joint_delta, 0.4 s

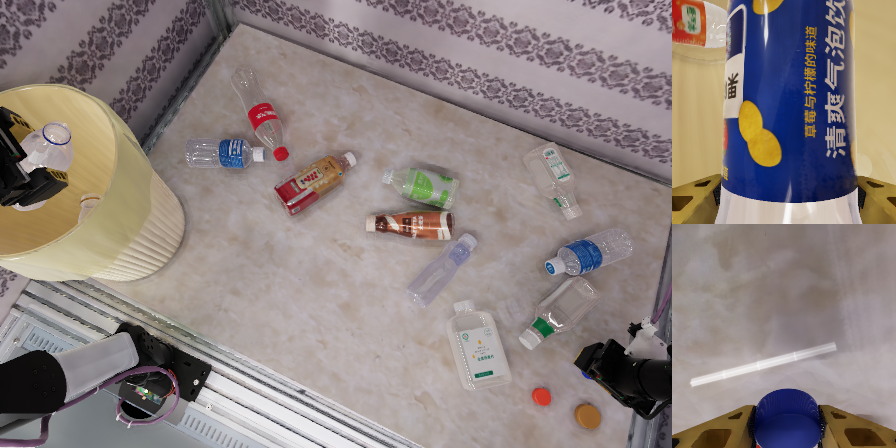R joints -22 108 75 -58 -3 -5, 312 -428 41, 1 4 -100, -31 -95 -4, 29. L joints 48 79 96 -82 17 -99, 225 486 287, 47 12 -87, 49 79 37, 58. Camera 161 6 773, 28 13 -95, 41 -91 0

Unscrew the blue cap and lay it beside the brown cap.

R500531481551520516471 L589552337616709382459
